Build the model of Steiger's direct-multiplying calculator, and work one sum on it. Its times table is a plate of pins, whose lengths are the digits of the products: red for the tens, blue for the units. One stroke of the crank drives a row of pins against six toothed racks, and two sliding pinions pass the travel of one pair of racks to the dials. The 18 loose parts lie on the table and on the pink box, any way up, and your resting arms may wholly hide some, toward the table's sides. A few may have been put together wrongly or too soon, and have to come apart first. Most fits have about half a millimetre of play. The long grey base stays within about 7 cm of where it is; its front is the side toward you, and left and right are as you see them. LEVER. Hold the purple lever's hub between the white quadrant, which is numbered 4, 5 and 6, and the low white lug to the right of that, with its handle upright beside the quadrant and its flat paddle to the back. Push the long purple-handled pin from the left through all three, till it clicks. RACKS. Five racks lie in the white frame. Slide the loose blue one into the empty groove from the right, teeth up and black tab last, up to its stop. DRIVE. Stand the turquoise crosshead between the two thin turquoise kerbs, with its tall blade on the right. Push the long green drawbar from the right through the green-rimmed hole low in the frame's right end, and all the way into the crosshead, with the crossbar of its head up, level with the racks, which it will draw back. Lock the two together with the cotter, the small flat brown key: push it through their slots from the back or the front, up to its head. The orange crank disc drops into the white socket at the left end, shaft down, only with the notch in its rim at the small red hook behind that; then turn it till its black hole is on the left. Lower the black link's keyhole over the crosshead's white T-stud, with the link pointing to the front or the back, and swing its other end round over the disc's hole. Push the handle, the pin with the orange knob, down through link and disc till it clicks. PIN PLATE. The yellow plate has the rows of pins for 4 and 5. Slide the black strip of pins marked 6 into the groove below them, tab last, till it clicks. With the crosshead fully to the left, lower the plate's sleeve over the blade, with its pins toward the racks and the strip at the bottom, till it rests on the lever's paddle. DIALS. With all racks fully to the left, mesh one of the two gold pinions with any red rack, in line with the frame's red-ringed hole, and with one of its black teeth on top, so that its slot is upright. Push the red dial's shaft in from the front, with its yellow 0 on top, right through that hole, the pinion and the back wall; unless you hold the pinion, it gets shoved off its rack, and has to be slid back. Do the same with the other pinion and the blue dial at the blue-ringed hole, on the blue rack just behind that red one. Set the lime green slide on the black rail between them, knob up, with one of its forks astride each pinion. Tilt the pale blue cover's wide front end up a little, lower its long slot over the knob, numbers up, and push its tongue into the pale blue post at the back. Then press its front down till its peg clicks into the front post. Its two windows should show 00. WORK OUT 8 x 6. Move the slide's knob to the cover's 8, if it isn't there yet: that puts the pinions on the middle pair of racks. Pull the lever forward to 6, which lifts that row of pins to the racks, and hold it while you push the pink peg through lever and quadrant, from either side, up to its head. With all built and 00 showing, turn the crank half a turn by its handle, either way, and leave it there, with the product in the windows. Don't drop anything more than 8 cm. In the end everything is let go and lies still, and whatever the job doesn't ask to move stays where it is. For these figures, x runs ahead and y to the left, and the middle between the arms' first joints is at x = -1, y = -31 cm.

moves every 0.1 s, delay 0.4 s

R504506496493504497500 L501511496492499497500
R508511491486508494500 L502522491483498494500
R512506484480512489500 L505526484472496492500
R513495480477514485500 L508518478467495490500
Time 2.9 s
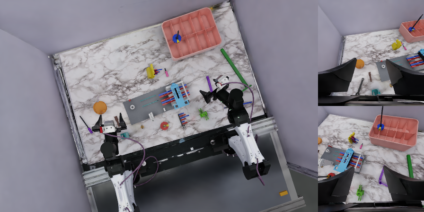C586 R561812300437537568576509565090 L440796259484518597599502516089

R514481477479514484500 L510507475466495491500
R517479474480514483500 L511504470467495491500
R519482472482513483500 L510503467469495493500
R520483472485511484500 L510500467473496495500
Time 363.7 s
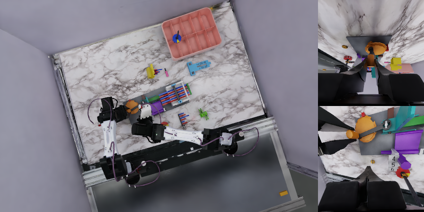C586 R475843249461583540591528529000 L455848264520598509462499593020

L498511495
L498510495
L498510495
L498510495
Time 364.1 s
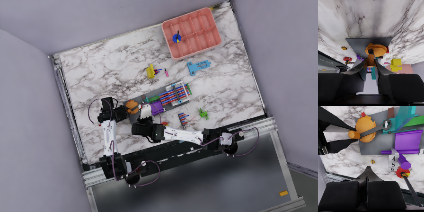C586 R475843249461583540591528529000 L455849264521597510462499593020

L498510495
L498510495
L498510495
L498510495
L498510495
L498510495
L498510495
L498510495
L498510495
L499507495
L499504495
L499502496
L498500498499500500490
L495500500
L493500501
L491500503
L491500505
L489500507
L488500509
L487500511
L487500512
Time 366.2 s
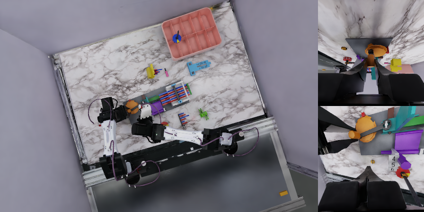C586 R475843249461583540591528529000 L454850264522597509462500592020

L488500512502500503490
L489500510502500503490
L490500509502500503490
L490500509502500503490
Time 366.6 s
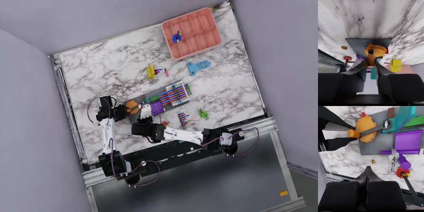C586 R475843249461583540591528529000 L454850265523597507462502593020

L490500509502500503490
L490500509503500503490
L491500508503500503490
L493500507502501503490
L494500505502501503490
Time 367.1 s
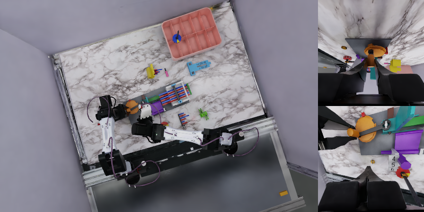C586 R475843249461583540591528529000 L453850265524597506462503593020

L495500504
L498500501
L499500498
L499500498
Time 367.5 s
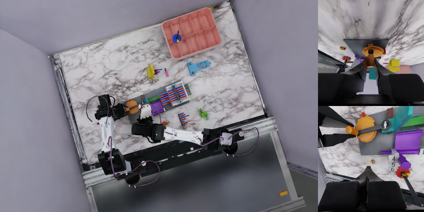C586 R475843249461583540591528529000 L452850267522597508462501593020

L499500498
L499500498
L499500498
L499500498
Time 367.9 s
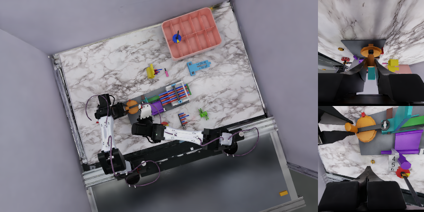C586 R475843249461583540591528529000 L451850268522597509463500593020

L499500498
L499500498
L499500498
L500500499500500500521
L500500500500500500521
L500500500500500500519
L506498501501500496500
L509492502502501494500
L510487502502501493500
L507477501502501493500
L505468501502501493500
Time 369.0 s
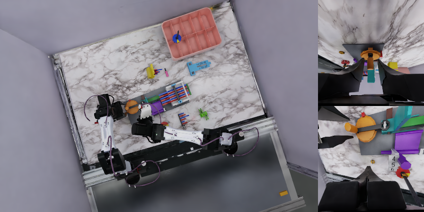C586 R475843249461583540591528529000 L448851267515599507462499593039

L505464501503501494500
L506464501503501494500
L510472499502501493500
L511477499502501493500
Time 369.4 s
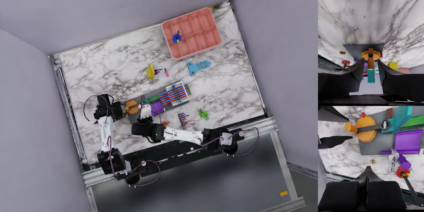C586 R475843249461583540591528529000 L447849267515599506462500593039

L511481501503501494500
L511483502504501494500
L511483503504501494500
L511483504505501494500
